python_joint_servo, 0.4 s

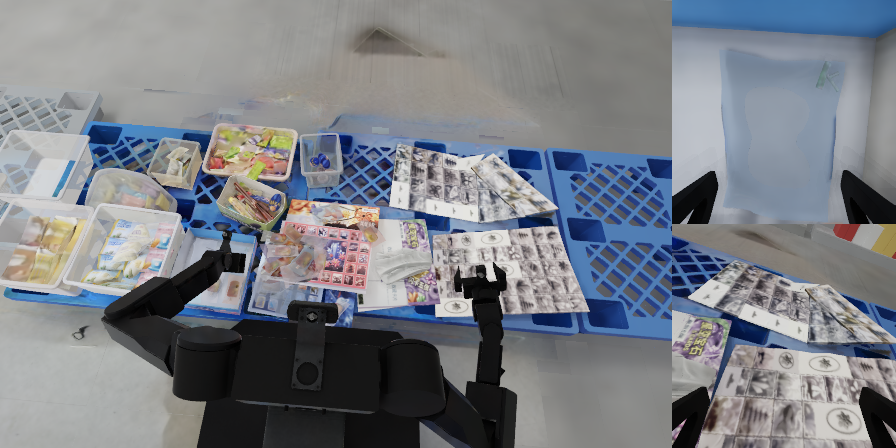R joints 19 38 -21 -100 -25 15 19, 378 -469 220, 94 -2 -33, 8 -95 30, 99. L joints 27 -50 -61 85 72 27 -41, 407 335 26, 31 -6 -95, -2 -100 6, 79. Camera -95 -41 1348, 46 1 -89, 7 -100 2
right.servo_j([0.326, 0.666, -0.375, -1.752, -0.428, 0.269, 0.327])
right.gripper.move(0.099)
left.servo_j([0.466, -0.873, -1.056, 1.478, 1.258, 0.470, -0.720])
left.gripper.move(0.079)

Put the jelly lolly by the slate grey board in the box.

left.servo_j([0.478, -0.906, -1.037, 1.563, 1.258, 0.523, -0.775])
left.gripper.move(0.081)
